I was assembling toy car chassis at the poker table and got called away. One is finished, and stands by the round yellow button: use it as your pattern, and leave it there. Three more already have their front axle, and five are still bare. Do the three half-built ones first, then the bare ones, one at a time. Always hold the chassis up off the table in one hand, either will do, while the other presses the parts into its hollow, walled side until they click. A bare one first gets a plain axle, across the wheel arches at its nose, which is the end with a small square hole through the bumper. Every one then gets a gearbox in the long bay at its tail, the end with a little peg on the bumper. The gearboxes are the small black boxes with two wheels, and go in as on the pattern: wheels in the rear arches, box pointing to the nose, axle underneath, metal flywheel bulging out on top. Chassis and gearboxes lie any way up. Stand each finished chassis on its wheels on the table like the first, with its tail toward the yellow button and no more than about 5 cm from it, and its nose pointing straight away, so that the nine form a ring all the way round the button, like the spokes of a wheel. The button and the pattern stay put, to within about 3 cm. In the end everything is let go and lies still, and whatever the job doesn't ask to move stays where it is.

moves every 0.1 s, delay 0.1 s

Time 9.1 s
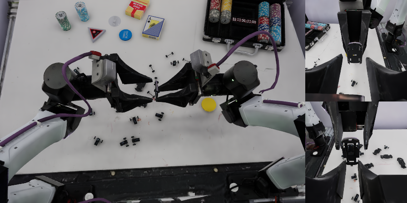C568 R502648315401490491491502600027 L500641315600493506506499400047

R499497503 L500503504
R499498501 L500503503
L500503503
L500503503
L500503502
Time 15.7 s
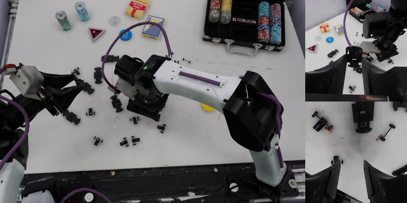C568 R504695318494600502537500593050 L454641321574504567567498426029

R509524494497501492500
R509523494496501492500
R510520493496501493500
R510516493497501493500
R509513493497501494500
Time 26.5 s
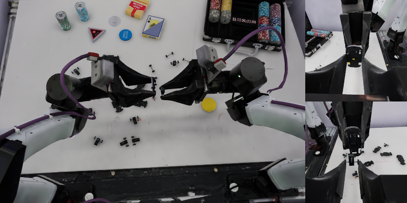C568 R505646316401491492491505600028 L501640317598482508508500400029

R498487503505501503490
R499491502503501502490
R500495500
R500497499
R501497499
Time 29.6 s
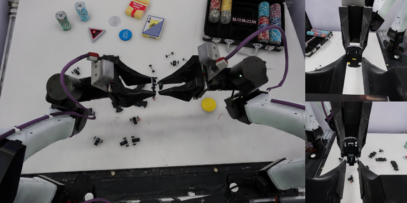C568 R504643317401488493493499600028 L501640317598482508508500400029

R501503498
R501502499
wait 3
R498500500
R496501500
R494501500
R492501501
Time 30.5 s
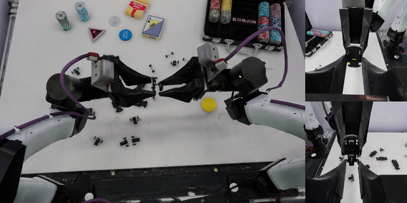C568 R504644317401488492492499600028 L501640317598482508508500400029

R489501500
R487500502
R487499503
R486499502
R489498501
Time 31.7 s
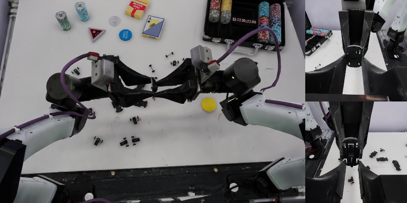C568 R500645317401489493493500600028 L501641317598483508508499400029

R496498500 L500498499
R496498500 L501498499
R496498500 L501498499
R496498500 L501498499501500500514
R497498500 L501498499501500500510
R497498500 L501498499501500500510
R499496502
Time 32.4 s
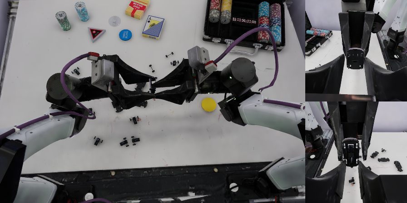C568 R499645316401489492491501600028 L501640317598483508508500400038

R501495504
R501495504
R502496503 L499499499
R502496503
R509498503500501500490 L491501499
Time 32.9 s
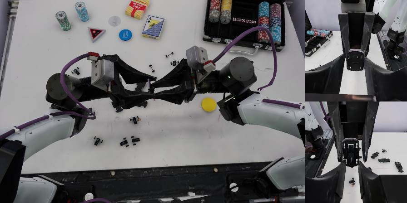C568 R499645316401489491491500600028 L501640317598482508508500400038

R517498503499502499490 L484504499499499501500
R530506509493509493490 L471512499493495505515
R540514510487515488490 L459520499487490510515
R547529512477523479490 L456531498479486515511
R550546517469531473490 L459541499473483519500
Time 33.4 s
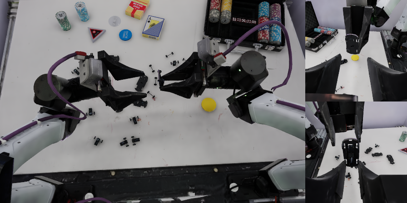C568 R510643323401497510510506599028 L490637318597488521521499402053

R551566523459538466490 L461558502464479524500
R553577528453543462490 L459572506457474527500
R554578529451546460490 L453578510451467531500
R558578526452548459490 L447580510448462535500
R560580524452549458490 L443581506446459538500
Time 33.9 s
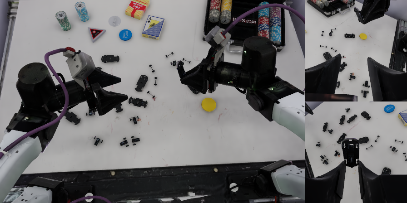C568 R524660336422544544559531574028 L478650322585523547552474419053

R561580520451550459490 L441583502445458539500
R558574516455549461490 L441585498445458539500
R554566512459546464490 L442582495445458538500
R545557505466539470490 L446574493450459536500
R537549501472533475490 L449565493455460534500
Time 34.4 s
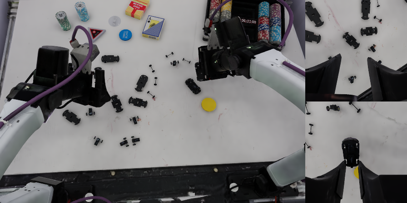C568 R542686349480591536597516516028 L459676326536582544593474474053

R527536494482523483490 L458556491463465528500
R519525491489515489490 L465549490470470523500
R511512490494509494490 L477537489480479515500
R507506493497506497490 L485527491487485509500
R504505493497504498490 L493520493493491504500
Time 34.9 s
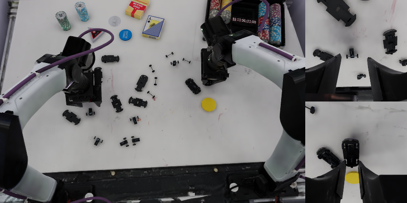C568 R548695349499597526600502498028 L448693325502598518600497508053

R504505494497503499490 L497519496495494502500
R503505493497503499490 L499520497496495501500
R503505493497503499490 L500521498496496500500
R503505494497502499490 L500518498497496500500
R502505494497501499490 L500515496497496500500
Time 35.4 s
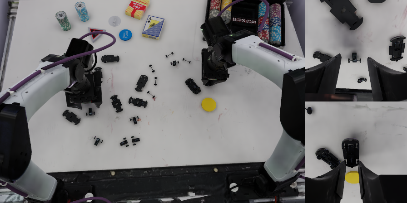C568 R549695348500597525600501495028 L448696326499598517599499510053

R502504495 L500513495497496500500
R501503496 L499512493496496500500
R501505497 L499512492496496499500
R501508497498500499490 L499512492496497499500
R501510496497500499490 L500512492496497499500
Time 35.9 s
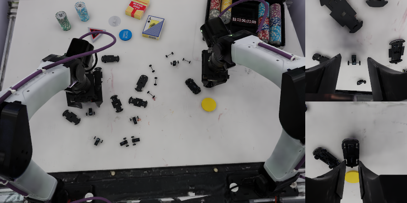C568 R549697347501597523600500495028 L448697326499599517599499512053

R502512496497500499490 L500509492496498500500
R501508497 L500505495
R501505498 L501501498
R500503498
R500503498
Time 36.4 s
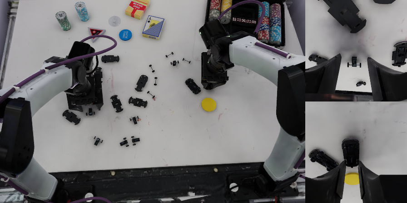C568 R549699346502598521600499495028 L448699325498599515599500514053

R501503498
R501503499
R500502499
hold
hold
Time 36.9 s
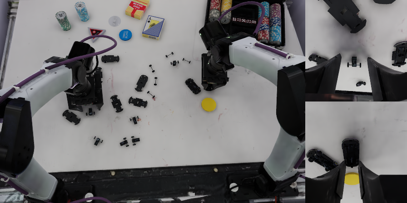C568 R550699346502598520600499495028 L448699325498599515599500514053

R499499502
hold
hold
hold
hold
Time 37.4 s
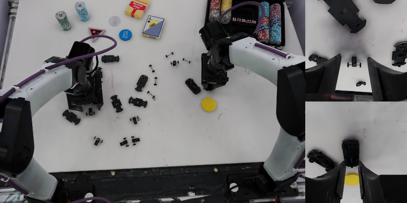C568 R549699346502598521600499495028 L448699325498599515599500514053

hold
hold
R500499500500500500514 L500500499500500500460
R500499500500500500510 L500500499500500500460
R500499500500500500510 L500500499500500500460
L500499500500500499486
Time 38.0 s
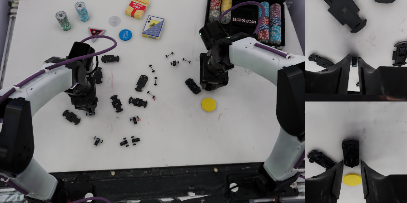C568 R549699346502598521600499495038 L448699325498599514599500514009

L500499501500500499492
L500499501500500500492
L500499501500500500492
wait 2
R499490502502500501500
R498481505505500502500
R497473504506499503500
R497465504506498503500
R487450497514488511508 L501493504503500499492
R478439490521478519509 L501487506505500498492
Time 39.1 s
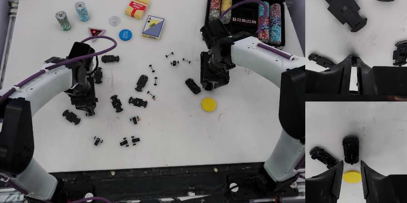C568 R549695346500597524600501496040 L448699324498599514599500514009

R466433481531465528506 L502479506506501498492
R457432476537457534500 L503471506506501498492
R448437478541451538500 L514454503514509491492
R443440479543447540500 L527440502521517485492
R440440479545446541500 L544430498533529475492
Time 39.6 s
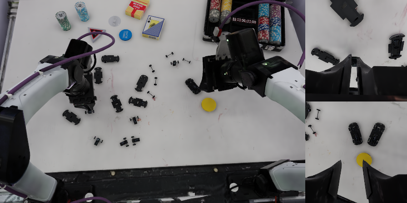C568 R537672333445571545582533548046 L451686325508596527599490507009

R441438477547445542500 L557431492540539469492
R440433474549445542500 L566439490543545466492
R441429470550445543500 L571442495546548464492
R448432470547451539500 L575441500550549462492
R455439470543456534500 L577437499552550461492
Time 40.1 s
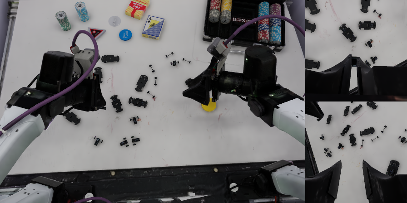C568 R520658326406522527533530590046 L468668320554568550583465458009

R461451470535463527500 L576432497554549460492
R466458470530469523500 L575426496556549459492
R474467475523478517500 L565428494553544462492
R481475480517486511500 L558433491550540465492
R490480485512491507500 L548441487544535469492
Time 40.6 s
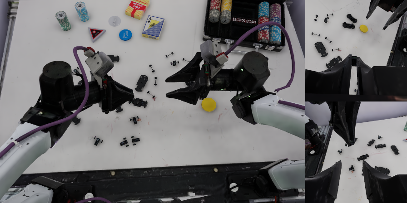C568 R508648320400494498497508600046 L490654321592517536540471413009

R495486490508495504500 L540446483539530473492
R493491494506496503500 L529454482533524478492
R489494495504497502500 L520462482527518483492
R486495495503497502500 L510470485519512488492
R486495498503498502500 L504476489514507492492
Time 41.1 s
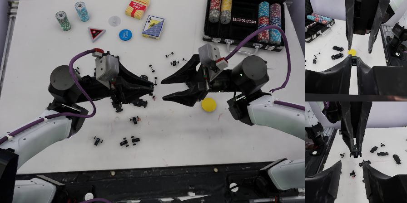C568 R505646316401492492492504600046 L501644319599490513512493401009

R490493502503500502500 L502483492509504494492
R494492504504501502500 L502489495506502496492
R496491504504501502500 L502492497504501497492
R496492503504501502500 L502495497503501498492
R496491503504501502500 L501496498502501498492
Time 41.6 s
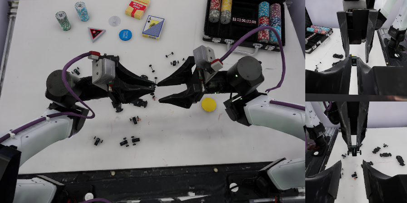C568 R504646316401491492492504600046 L501640317599485508508500400009

R496492503504500502500 L501498498
R497493502504500502500
R498495502503500501500
R496498501
R493499500
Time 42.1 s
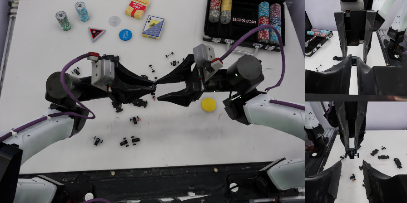C568 R503644317401490492492501600046 L502639317598484508508501400009

R491500500
R491503500
R493504501
R495505501
R497504502
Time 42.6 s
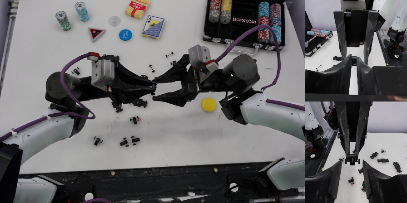C568 R499644316401489491491498600046 L502639317598484508508501400009

R499504502
R500504502
R500504501
R500504501
R500504501
R500502500
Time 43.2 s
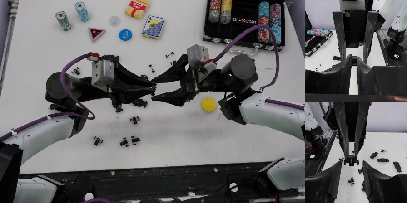C568 R499644317401490492492500600046 L501640317598484508508501400009

hold
hold
hold
hold
hold
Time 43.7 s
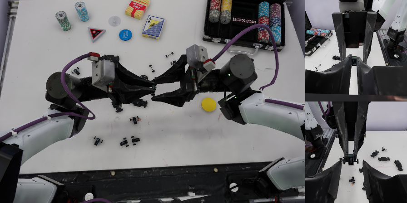C568 R499645317401491492492501600046 L501640317598484508508500400009

R500499500500500501460
R500499500500500501460
R500499500500500501468
R500499500501500501473
R500499500501500501473
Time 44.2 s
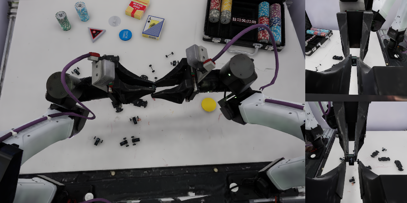C568 R499645317401491492492501600028 L501640317598484508508500400009

R500499500501500501473
hold
hold
hold
hold
L500499500501500500514
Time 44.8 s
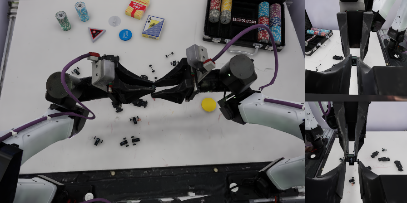C568 R499645317401490492492501600028 L501640317598484508508500400009

L500499500500500500510
L500499500500500500509
hold
hold
R501502499
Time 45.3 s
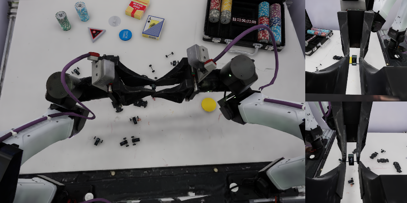C568 R499644317401489492492499600028 L501640317598484508509500400019

R501502499
hold
L492501499
R501502499 L484501500500500501500
R501502499 L477508503496497507500
L473515508492493512500
L477524514487489519533
L483535519483486525533
L488550531476481534524
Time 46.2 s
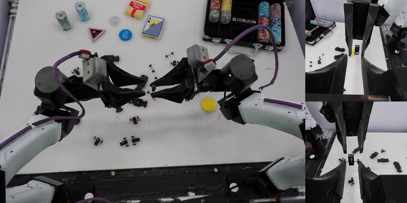C568 R499644317401489492492500600028 L494644319598501519519491402051

L489560540471475542500
L490574543465470550500
L490586542461468556500
L486594541459466559500
L481592539459464560500
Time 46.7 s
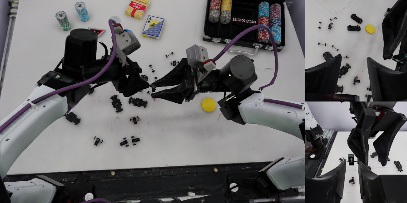C568 R499645317401490492492501600028 L496662335576555534554474420051

L479583536463466557500
L480573532466467553500
L480561522473472544500
L480550513478477535500
L481535502485484524500
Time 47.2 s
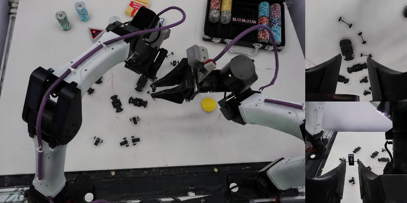C568 R499645317401490492492500600028 L495691350521596519587491451051

L485521499491489515500
L490509498496493508500
L495503500498496504500
L499501503
L501502504
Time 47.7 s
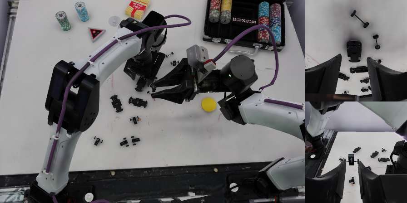C568 R499645317401490492492500600028 L492695349508599512591498459051

L501503504
L501504504
L501504503
L500503502
hold
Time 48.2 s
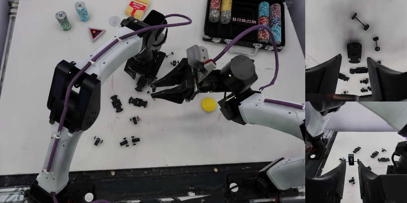C568 R499645317401490492492500600028 L492696350507599512592498460051

hold
L500503500
L499507499499500501500
L498510498
L498512498498500501500
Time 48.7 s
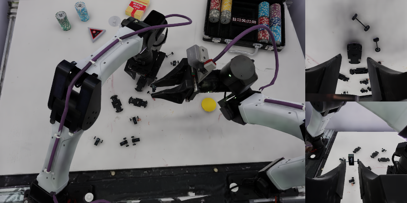C568 R499645317401490492492500600028 L492696350507599512592499460051

L499510498
L499508498
L499505499
L499504499
L499504499
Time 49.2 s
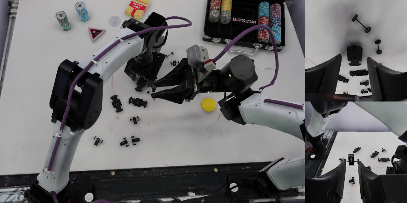C568 R499645317401490492492500600028 L492698350506599511592499460051

L500504499
L500504499
L500504499
L499503499
L500502499
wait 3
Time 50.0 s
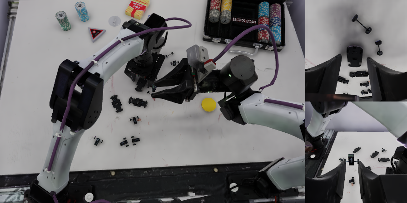C568 R499645317401490492492500600028 L491699349506599511592499460051

R506500501 L500501500500500500460
R513500501 L500503500499500500460
R528507501500500499490 L500503500500500500460
R541512503501500498490 L500502500500500500473
R530519501 L500502499500500500473
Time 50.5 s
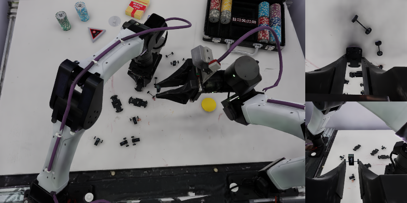C568 R506647318401491494493502600028 L492699349506599511592499460028

R513523498502498498490 L500502500500500500473
R495517495502497498490 L500496501
R488514496500497498490 L501490502502500499490
R489508498 L500483500
R493507501 L500476498503501498490
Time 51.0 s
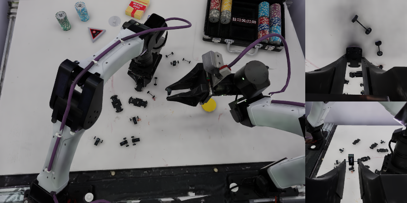C568 R508651316401492491491499600028 L492699349506599511592499460028

R496507505 L501457489509506489490
R497507505 L502438481515512481490
R497507505 L508421473525520467490
R497507505 L521409480536528454490
R497505505 L529413482542533446490
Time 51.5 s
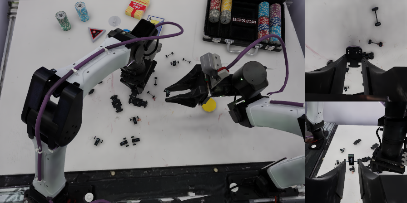C568 R508653316401493491491499600028 L488686336525595519586487450028

R497502504 L533419485544535443490
R498498503 L534426488545536443490
R498496503 L534426485546537443490
R499496503 L534424483546537445490
R499497502 L531419481546536447490
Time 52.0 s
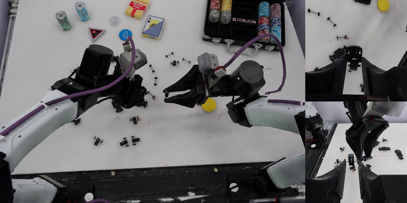C568 R508653317401494492492501600028 L494671324581549532550471419028

L527421482543532453490
L521426481539527459490
L515436482533522466490
L509448483527518473490
R496500499 L504458487521513480490
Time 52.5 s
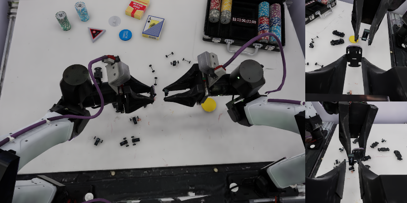C568 R507653317401494492492501600028 L501657319599501517517487402028

R491500499 L501463491517509486490
R489500499 L500471494513506491490
R489500500 L499480497509503494490
R494501502 L498487500506502497490
R497501502 L498491501504501498490
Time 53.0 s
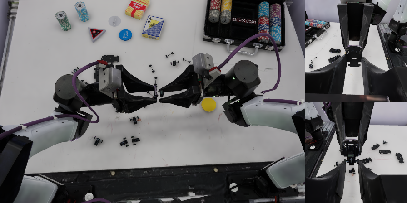C568 R504653317401493491491500600028 L502649316599489508508498400028

R499501502 L499493502503500498490
L499493502503500498490
L499493503503499498490
R500502499 L499494502
R500503499 L500495502
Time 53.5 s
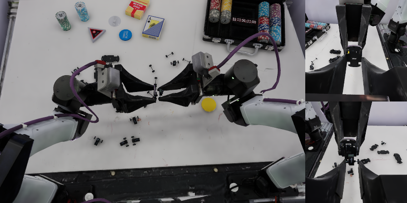C568 R504653317401493492492499600028 L502649316599488507507499400028

R500502499 L500496501
L500498501
hold
hold
hold
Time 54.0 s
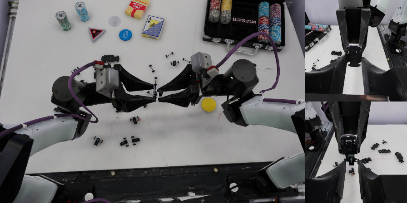C568 R504653317401494492492501600028 L502648316599487507507501400028

hold
hold
hold
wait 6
L500498501
L500498500
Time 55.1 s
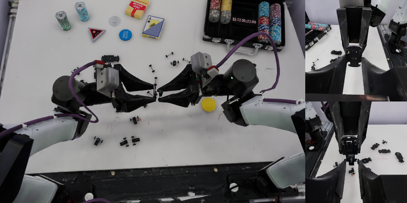C568 R504653317401494492492501600028 L502648316599487508508500400028

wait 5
R499500498
R498500497499500500490
R496500498
R494501498
R491501498
R489501499
R488501501
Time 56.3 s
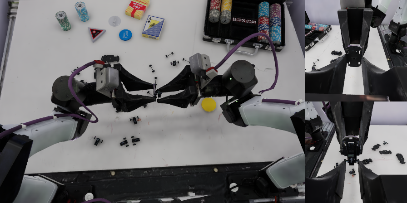C568 R502653316401493492492500600028 L502648316599487508508500400028

R488501500
R490501500
R491501500
R492500499
R493500499
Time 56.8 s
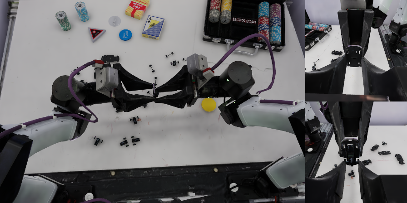C568 R501653317400493493493500600028 L501648316599487508508500400028

R494501499
R495501499
R495501499
R496501499
R496501498
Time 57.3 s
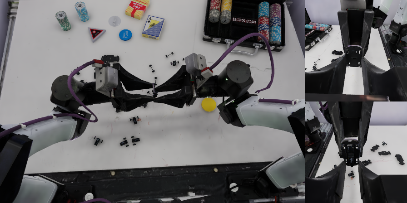C568 R500653317400493493493500600028 L501648317599487509509500400028

R497500498
R497501498
R497500498 L502500499500501500514
R497501498 L502500499500501500510
R497501498 L502500499500501500510
hold
R502501502
